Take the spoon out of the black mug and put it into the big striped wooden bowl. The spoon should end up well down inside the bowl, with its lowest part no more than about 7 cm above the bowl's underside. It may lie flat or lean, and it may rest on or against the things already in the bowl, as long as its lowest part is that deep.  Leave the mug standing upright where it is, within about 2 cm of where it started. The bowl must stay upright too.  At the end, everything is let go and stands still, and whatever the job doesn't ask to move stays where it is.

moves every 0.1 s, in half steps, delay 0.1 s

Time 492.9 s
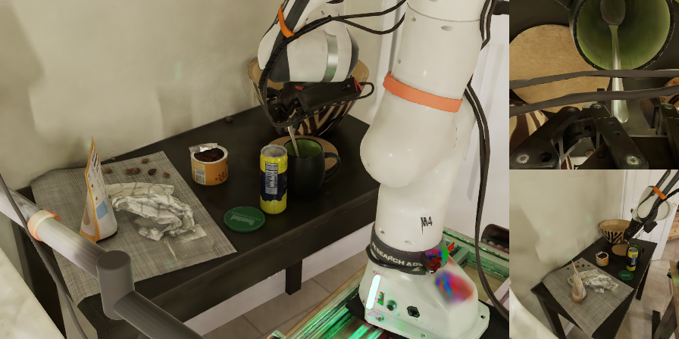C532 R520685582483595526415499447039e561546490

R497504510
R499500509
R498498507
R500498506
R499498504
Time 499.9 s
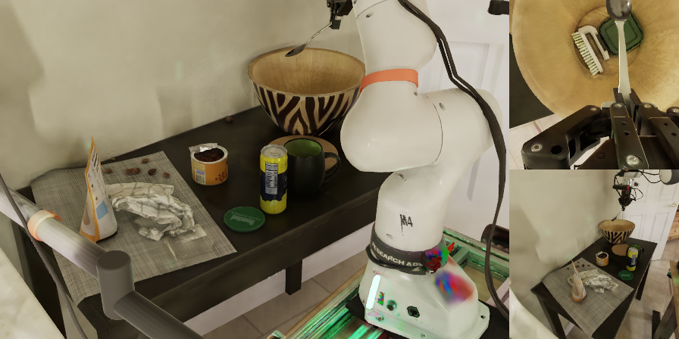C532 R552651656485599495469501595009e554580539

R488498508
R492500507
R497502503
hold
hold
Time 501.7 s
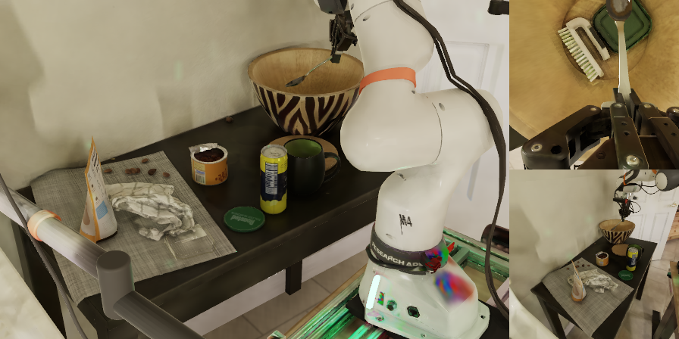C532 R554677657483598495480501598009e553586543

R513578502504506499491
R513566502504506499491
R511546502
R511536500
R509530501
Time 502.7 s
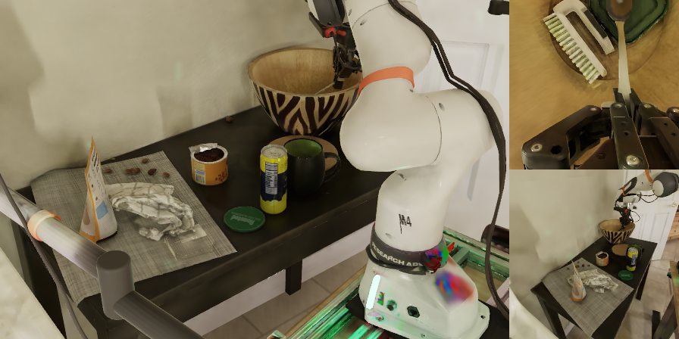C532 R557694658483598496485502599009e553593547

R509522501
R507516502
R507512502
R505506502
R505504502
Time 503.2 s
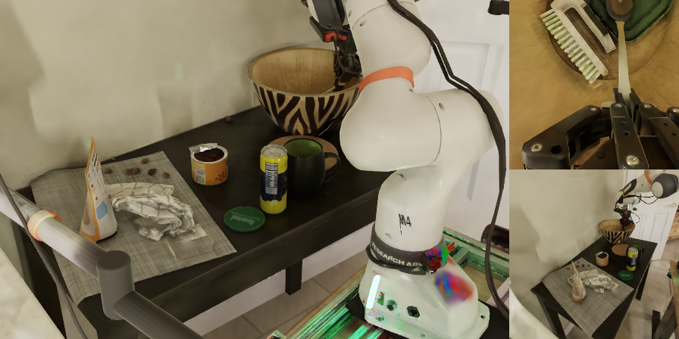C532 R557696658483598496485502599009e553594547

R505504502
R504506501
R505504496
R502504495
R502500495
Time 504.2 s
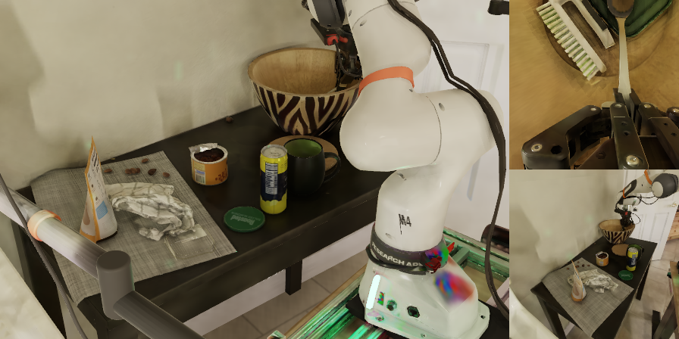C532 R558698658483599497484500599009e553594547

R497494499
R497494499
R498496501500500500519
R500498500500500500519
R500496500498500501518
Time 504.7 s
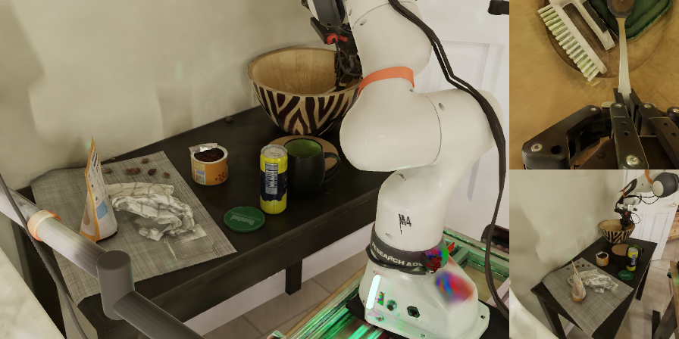C532 R558697658483598498484500599014e553593547

R502496499498500501510
R494468496
R487438494
R478398491497500499509
R473366484497500499509
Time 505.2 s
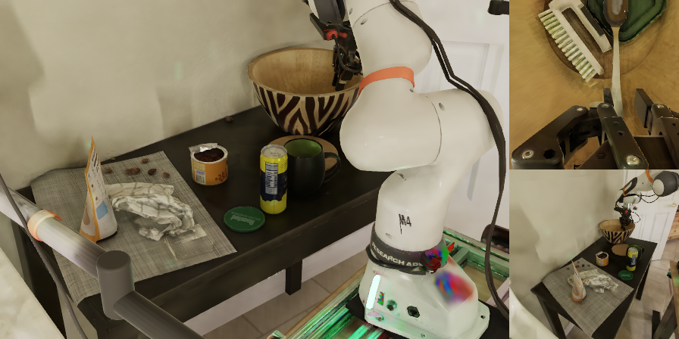C532 R556693659482598498483498599029e553591546

R472348480497502497540
R473344478494504496533
R479362478494504496540
R485384482494504496539
R496430489495504493530
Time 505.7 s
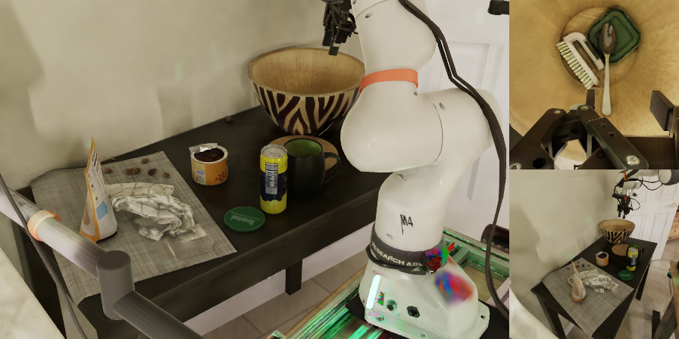C532 R549663656480598499482497598066e553580539

R505470496495506493522
R510496499495506491513
R511510500495506491500
R511510502495504491500
R511510502495504493500
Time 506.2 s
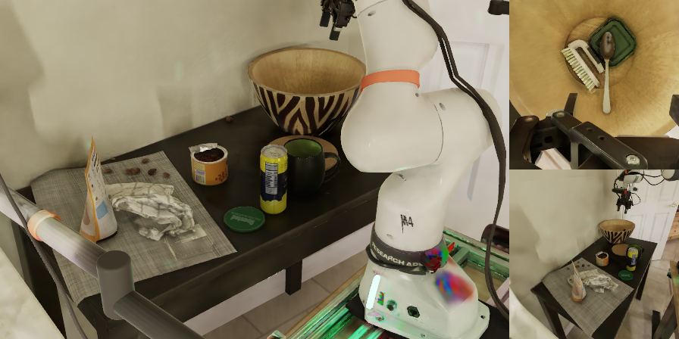C532 R548658655480598499482498598089e553577537

R510508503495504493500
R506504506
R503502509
R501500508
R500498506
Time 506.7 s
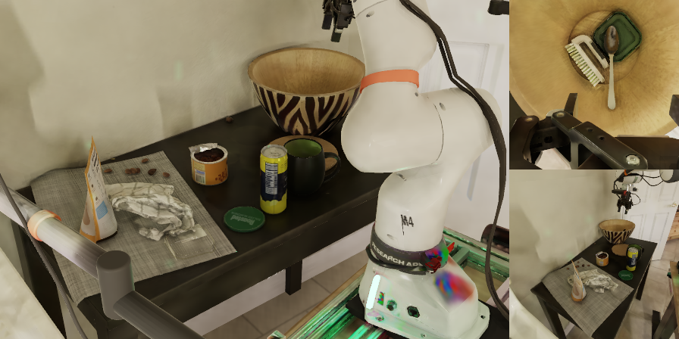C532 R549659655483598497484500599089e552578538

hold
hold
hold
hold
hold
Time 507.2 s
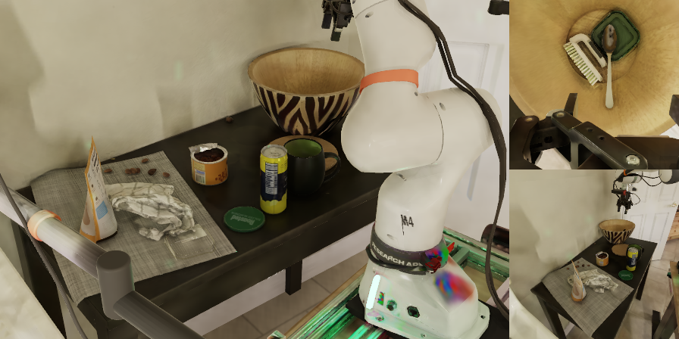C532 R549659656484599497484500599089e552579538

hold
hold
hold
hold
hold
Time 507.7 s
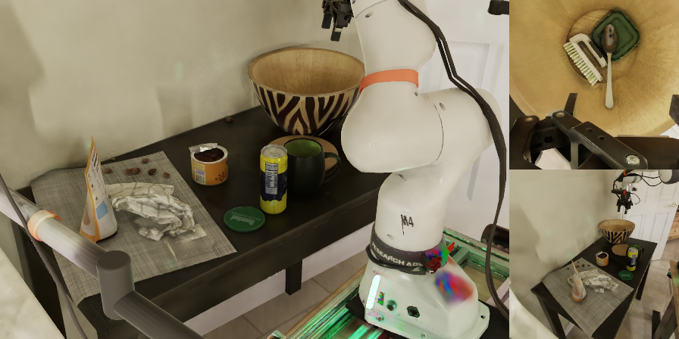C532 R549659656484599497484500599089e552579538

hold
hold
hold
hold
hold
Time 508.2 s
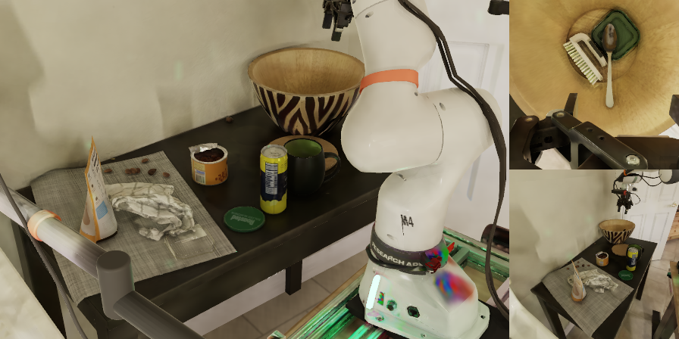C532 R550659656484599497484500599089e552579538

done
